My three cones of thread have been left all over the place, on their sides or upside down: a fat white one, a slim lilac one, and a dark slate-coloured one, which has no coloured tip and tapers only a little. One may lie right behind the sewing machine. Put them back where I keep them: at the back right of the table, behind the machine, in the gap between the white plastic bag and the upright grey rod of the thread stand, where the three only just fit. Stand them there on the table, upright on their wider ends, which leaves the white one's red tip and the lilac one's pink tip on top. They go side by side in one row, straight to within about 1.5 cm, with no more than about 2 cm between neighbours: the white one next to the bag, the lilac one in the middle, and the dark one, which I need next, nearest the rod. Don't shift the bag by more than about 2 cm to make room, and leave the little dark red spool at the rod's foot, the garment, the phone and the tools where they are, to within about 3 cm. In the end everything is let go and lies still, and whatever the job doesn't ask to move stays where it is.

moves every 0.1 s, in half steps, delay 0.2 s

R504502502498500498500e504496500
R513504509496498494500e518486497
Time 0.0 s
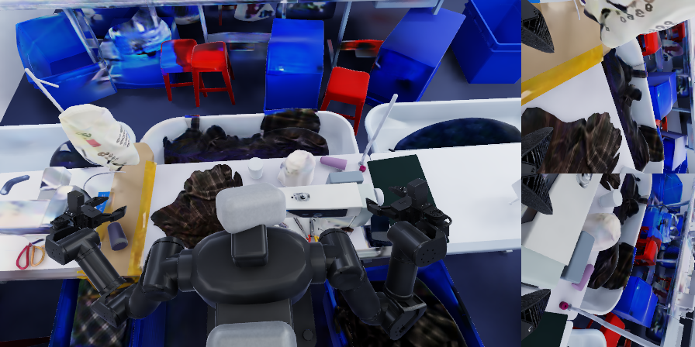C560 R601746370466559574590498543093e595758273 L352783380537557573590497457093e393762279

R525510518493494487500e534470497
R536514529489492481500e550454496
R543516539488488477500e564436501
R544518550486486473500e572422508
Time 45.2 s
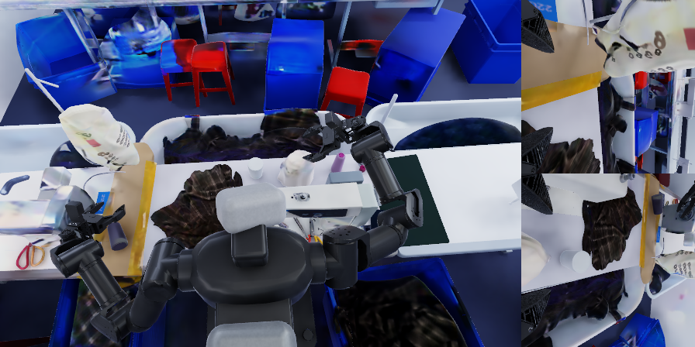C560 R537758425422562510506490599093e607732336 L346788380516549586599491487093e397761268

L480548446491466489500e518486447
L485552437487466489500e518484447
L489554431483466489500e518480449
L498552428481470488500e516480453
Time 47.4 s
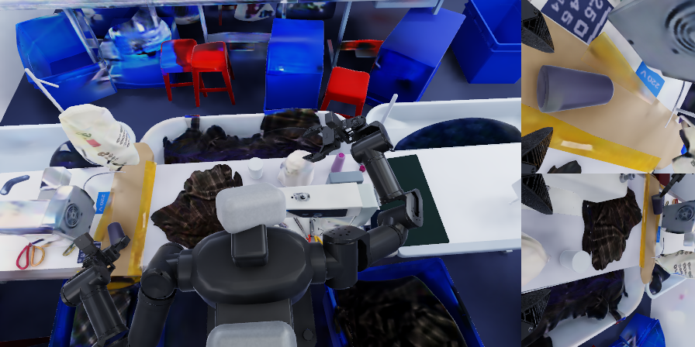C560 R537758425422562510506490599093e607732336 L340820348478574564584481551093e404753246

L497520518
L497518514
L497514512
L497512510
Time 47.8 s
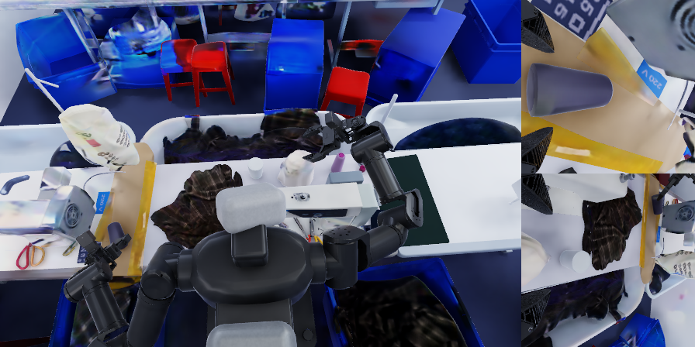C560 R537758425422562510506490599093e607732336 L339824351478574564584481551093e402754249

L497510510
L497510510
L497510510
L497508508
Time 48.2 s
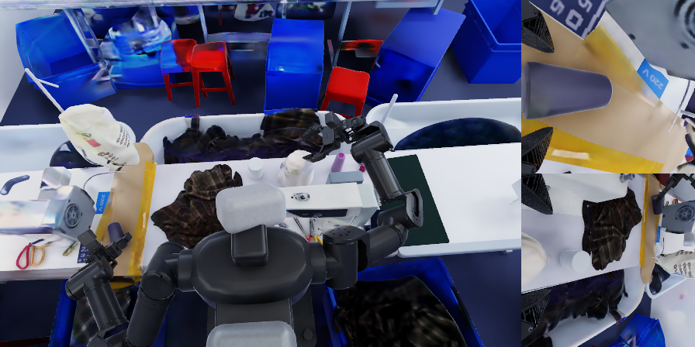C560 R537758425422562510506490599093e607732336 L339826353479574564584481551093e402755250

L500506504
hold
hold
hold
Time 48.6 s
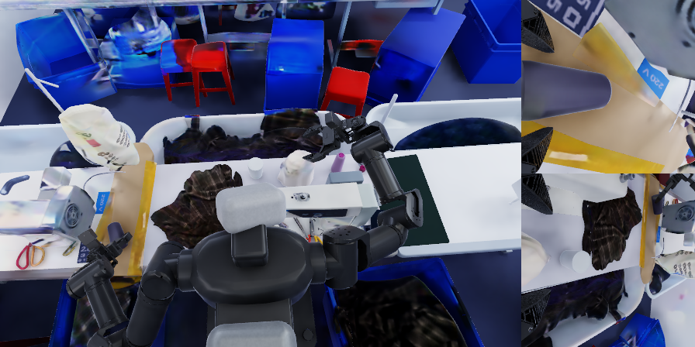C560 R537758425422562510506490599093e607732336 L338827354479574564584481551093e401756251

L500502500502502500493
L500500500502502500493
L500502496498500500486
L500502500498500500486
L502498504502502500486
L502498502502500500486
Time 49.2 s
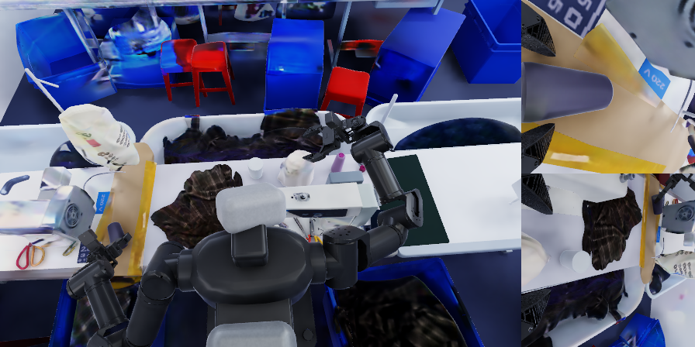C560 R537758425422562510506490599093e607732336 L338827353479574564584481550083e401755251

L500502496500500500486
L500500498500500500486
L498500500500500500486
L498500500500500500486
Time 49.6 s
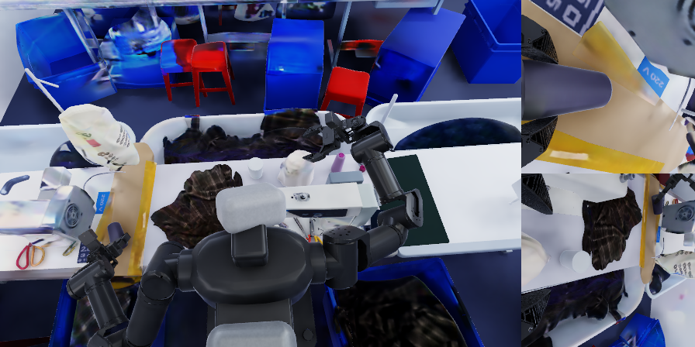C560 R537758425422562510506490599093e607732336 L339827354479574564584480550064e401755251

L498500500500500500486
L500500500500500500486
L500500500500500500493
L500500500500500500493
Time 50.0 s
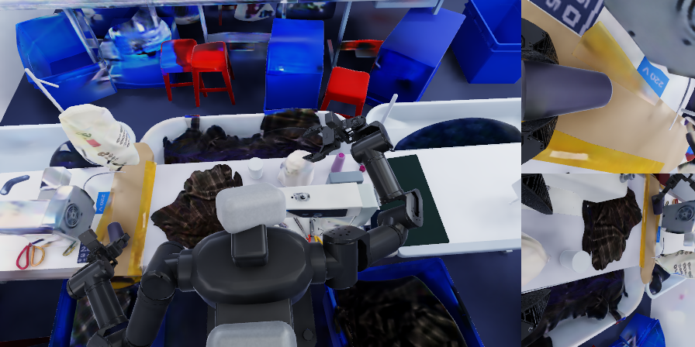C560 R537758425422562510506490599093e607732336 L338827354479574564584480550062e401755251

L500500500500500500493
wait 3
L500478500
L500454500
L515430511
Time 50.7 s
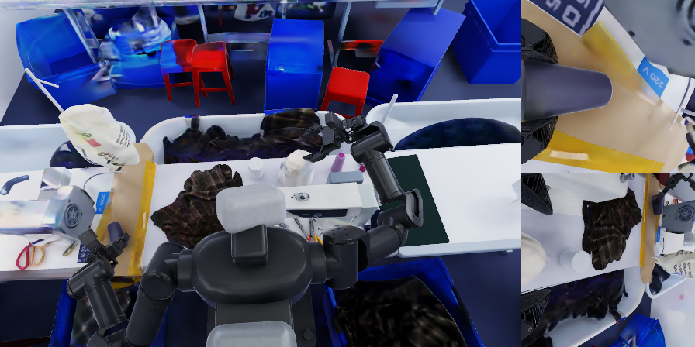C560 R537758425422562510506490599093e607732336 L339827354479574564584480550062e401755251

L531420518502504502490
L548434528504508502490
L554452530504508502490
L562462529504508500490
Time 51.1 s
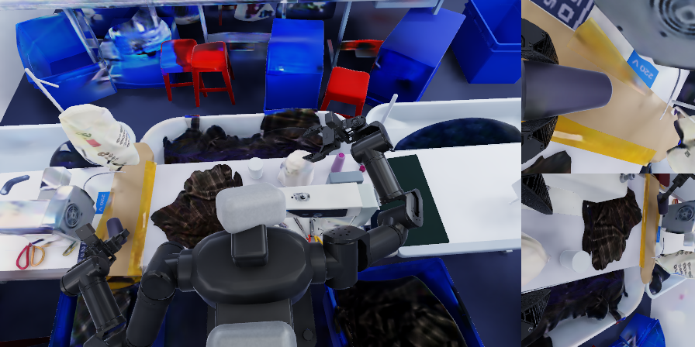C560 R537758425422562510506490599093e607732336 L343815355480574564585481549062e401755250

L538474521504506500490
L538476521504506500490
L552474524502506500490
L568466533504510500490
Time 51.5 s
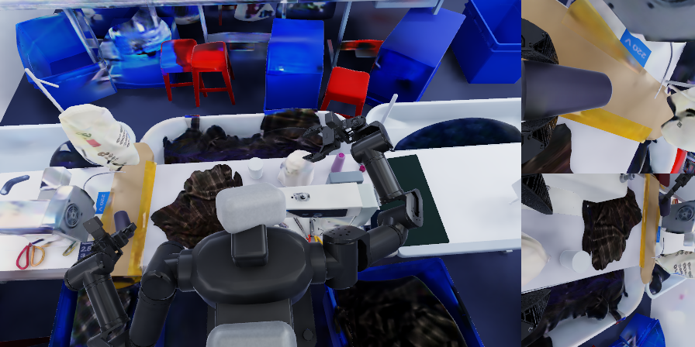C560 R537758425422562510506490599093e607732336 L353808360483573566587481544062e404756250

L544478524504506500490
L542480523504508500490
L556476526504510502490e498498500
L570470534504512502490e496498500
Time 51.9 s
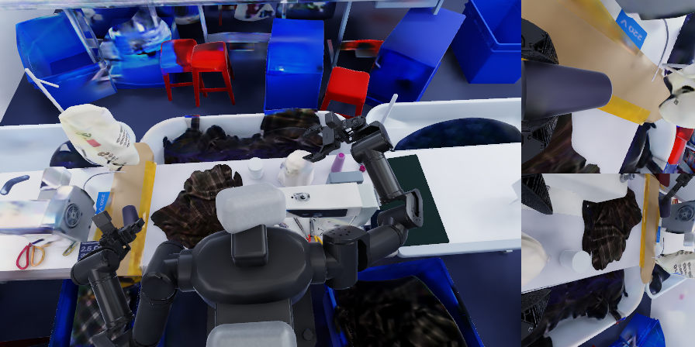C560 R537758425422562510506490599093e607732336 L363804364485572568590481540062e405758251

L545484520502508500490
L545484520504512500490
L558478527504514502490
L570474532506516502490
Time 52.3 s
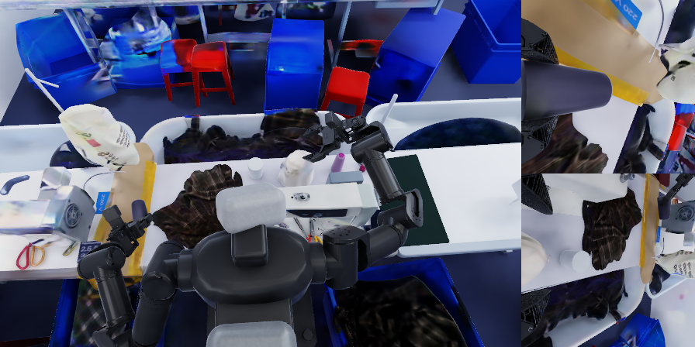C560 R537758425422562510506490599093e607732336 L373800369489570570592480534062e405758252

L546482524504512500490e488492499
L544484522504514500490e482488499
L556484524506518502490
L572480530506522502490
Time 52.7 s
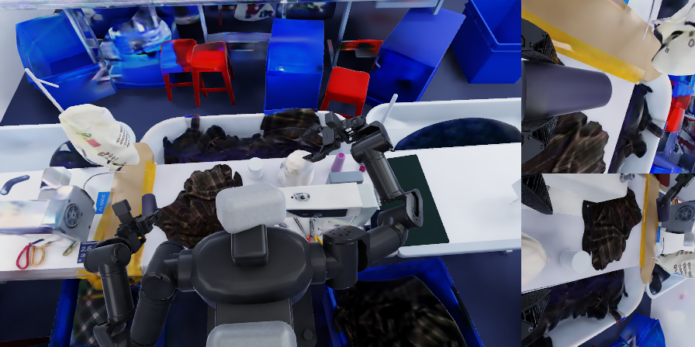C560 R537758425422562510506490599093e607732336 L382796373494568573595481525062e404758252

L547488520504514502490
L546486522506516502490
L560484527508522503490
L568482529508526503490
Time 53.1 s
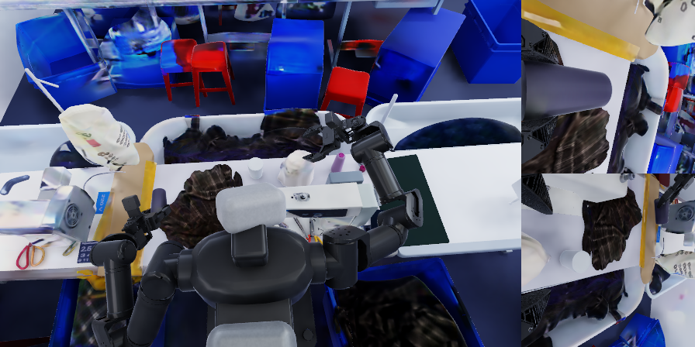C560 R537758425422562510506490599093e607732336 L393793379502565576598482512062e400757254

L568486527506526502490
L570486530508528503490
L560486527508524503490
L560488525508524503490
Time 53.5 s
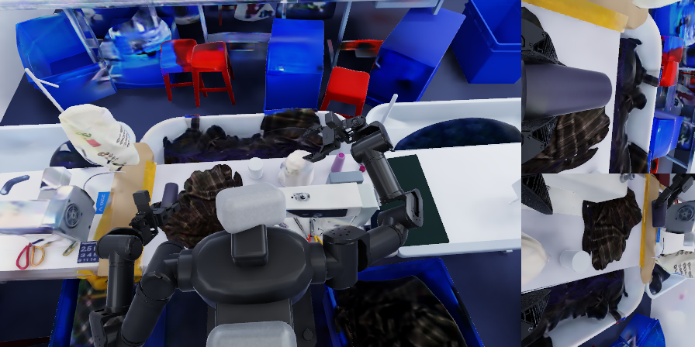C560 R537758425422562510506490599093e607732336 L406790385515561577598484493062e396755256

L568484529508530505490
L556488522506524502490
L552490524508524503490
L562490527508528503490
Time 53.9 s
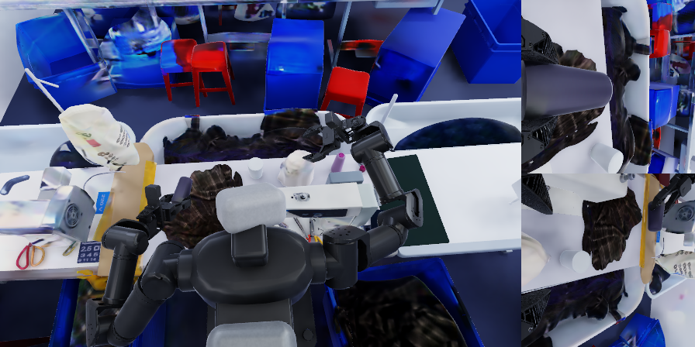C560 R537758425422562510506490599093e607732336 L418787390527558577596487475062e390753261

L553492520506522502490
L553492520506524502490
L564490525506530502490
L547490520506522502490
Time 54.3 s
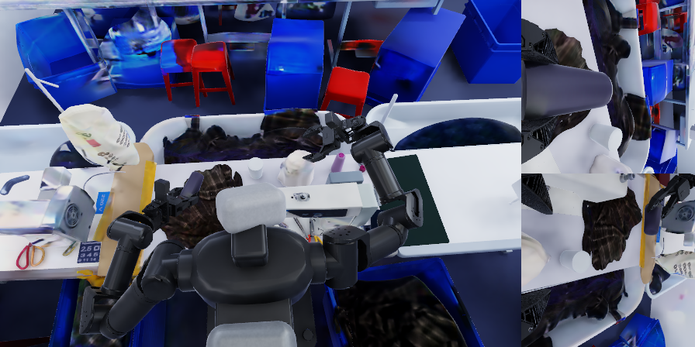C560 R537758425422562510506490599093e607732336 L428786394539555573591491459062e384751268

L546492522506524502490
L562494525506532502490
L545492520506522502490
L545494518506522502490
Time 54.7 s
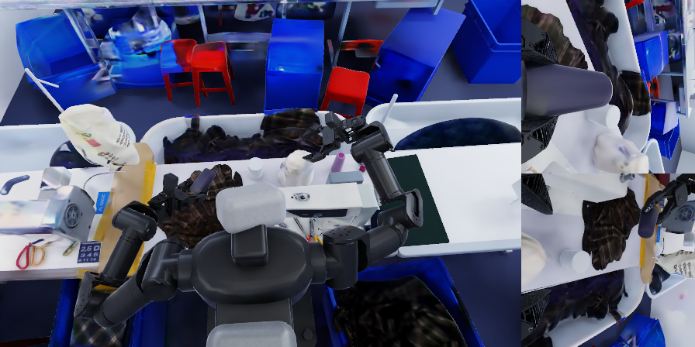C560 R537758425422562510506490599093e607732336 L438785399550553568582494444062e380749276

L560492525508532503490
L541494519504522502490
L541496517504520502490
L558494523506530502490
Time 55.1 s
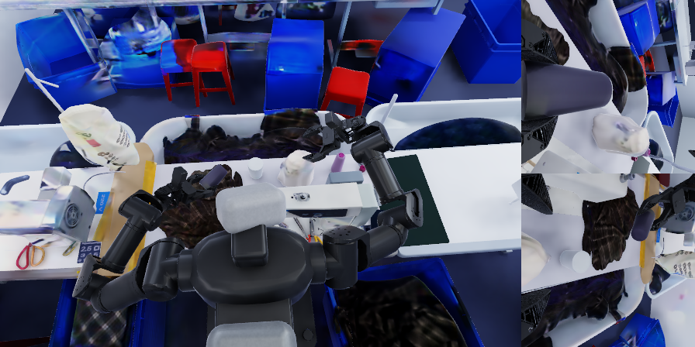C560 R537758425422562510506490599093e607732336 L447783403561551560571498429062e377747287

L570488528508536503490
L570488532510534503490
L550492522506522500490
L551492518504520500490
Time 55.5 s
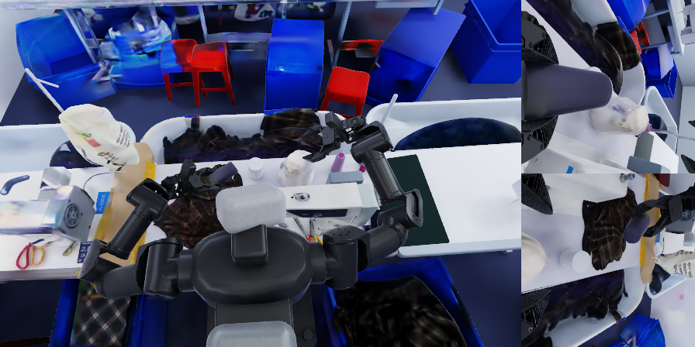C560 R537758425422562510506490599093e607732336 L460782408573551547552504414062e378747300

L560490523506526502490
L560486523506524500490
L562488523506520500490
L568488523506522502490
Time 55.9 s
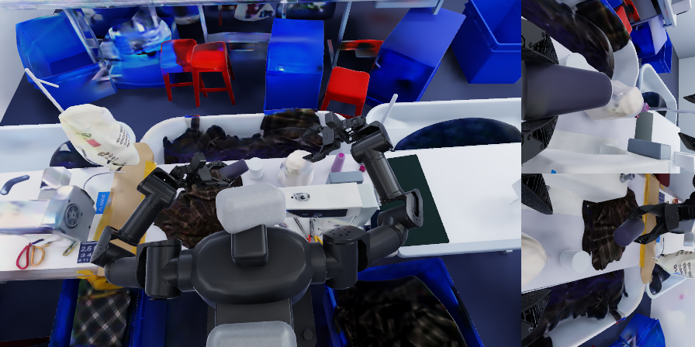C560 R537758425422562510506490599093e607732336 L469781412578550537539507408062e383749311

L575486522506524500490
L545488516504514500490
L545492514504512500490
L559490519506514500490
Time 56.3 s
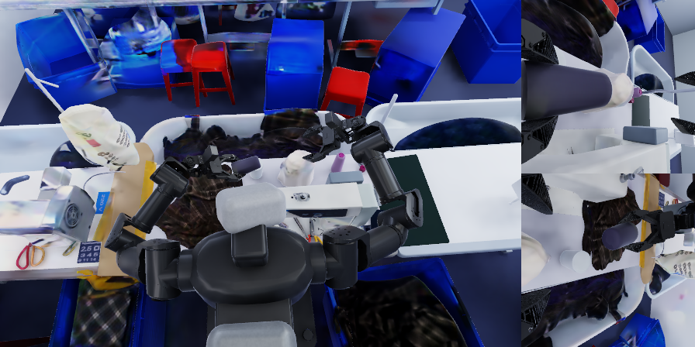C560 R537758425422562510506490599093e607732336 L482779416582550527525511404062e391750324

L575484522506518498490
L547488514502512500490
L545488514502510500490
L559488517504512500490
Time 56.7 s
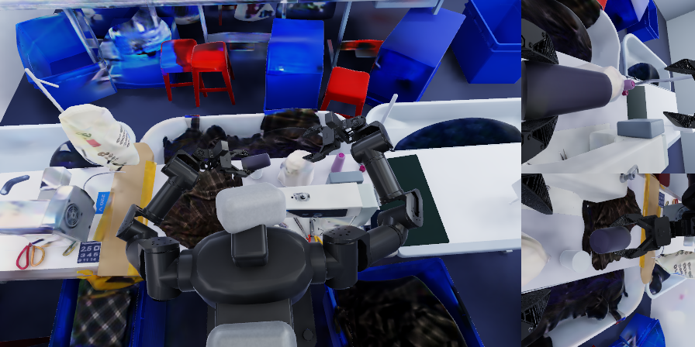C560 R537758425422562510506490599093e607732336 L492777420584550521516514402062e397750331

L575484518506514500490
L547488512504510500490
L547486512502508498490
L559486517504510500490
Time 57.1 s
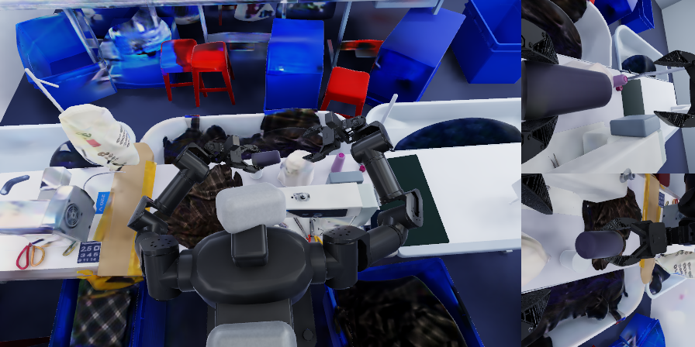C560 R537758425422562510506490599093e607732336 L504775423585550515507517402062e406749340

L575478514504514500490
L548484508502508500490
L544480505502506500490
L552474504502506500490
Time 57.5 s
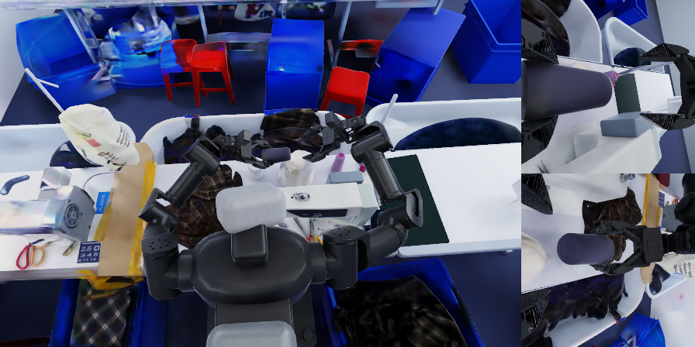C560 R537758425422562510506490599093e607732336 L514772426586550511502519402062e414747345

L560466501504506498490
L544476501
L550468498
L565450493
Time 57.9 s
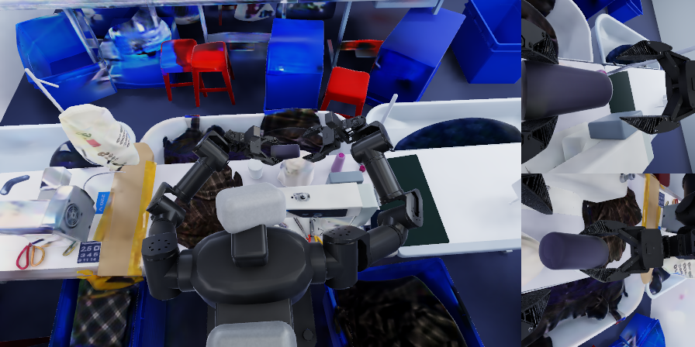C560 R537758425422562510506490599093e607732336 L524767427587549509498521402062e421744350

L549458490
L519482493e503486510
Le496490506
hold
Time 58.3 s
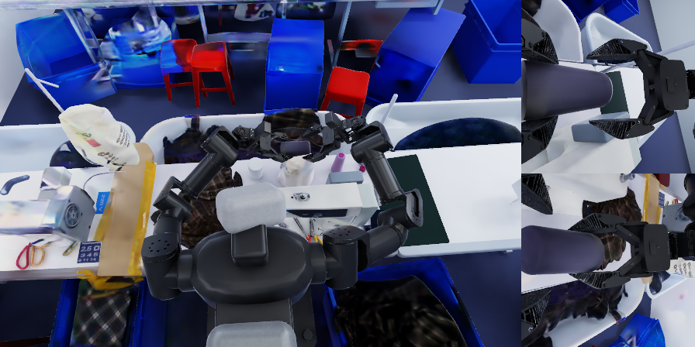C560 R537758425422562510506490599093e607732336 L532761426587549509499521402062e425742352

hold
L502496498
hold
hold
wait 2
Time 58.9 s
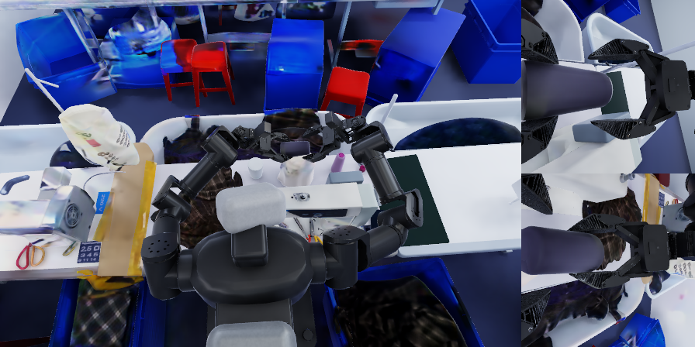C560 R537758425422562510506490599093e607732336 L532761426586549509498521402062e425741353

hold
R500500500500500500493
R500500500500500500493
R500500500500500500486
R500500500500500500486
R500500500500500500486
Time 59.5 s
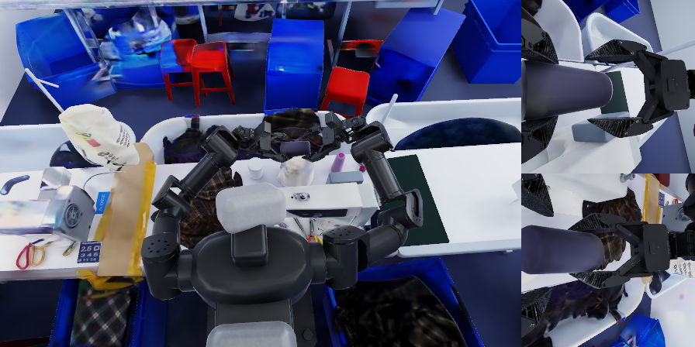C560 R537758425422562510506490599087e607732336 L532761426587549509498521402062e425741353

R500500500500500500486
R500500500500500500486
R500500500500500500486
R500500500500500500486
